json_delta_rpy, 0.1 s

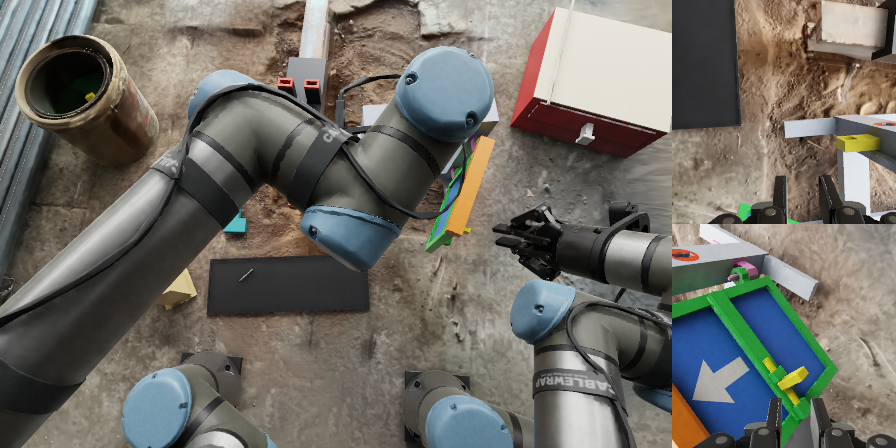R 330 -317 219, 34 51 -79, -75 -37 -55, 22. L 381 -92 284, 13 11 -98, 99 8 14, 24. Camera 159 -57 831, 27 6 -96, 8 -100 -4

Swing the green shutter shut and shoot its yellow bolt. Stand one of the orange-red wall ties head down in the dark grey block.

{"right": {"position": {"x": 2.8, "y": 3.7, "z": -4.0}, "rotation": {"roll": 0.1, "pitch": 5.5, "yaw": -6.4}}, "left": {"position": {"x": -4.1, "y": 22.5, "z": -6.9}, "rotation": {"roll": 2.2, "pitch": 2.2, "yaw": -7.5}}}
